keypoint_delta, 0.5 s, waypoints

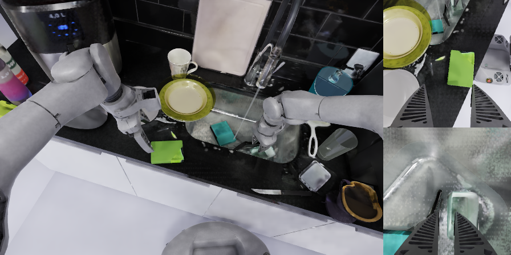R 358 859 432, 12 99 6, 41 1 -91, 35. L -92 658 358, 26 96 6, 21 1 -98, 103. Camera 734, 7 86 51, 100 -8 0

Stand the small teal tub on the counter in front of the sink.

R504505499515501467486500531 L500500500501500496499500504
